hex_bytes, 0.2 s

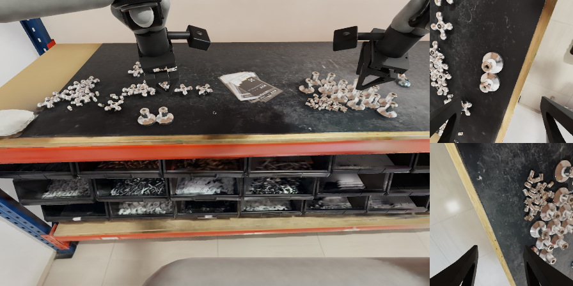R 349 250 461, 0 94 35, 28 -33 90, 45. L -118 248 458, 0 94 35, 27 34 -90, 78. Base. Camera 439, 0 71 70, 100 0 0

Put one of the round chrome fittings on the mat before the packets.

8008008008008008007E780080080080080080022F87C800800
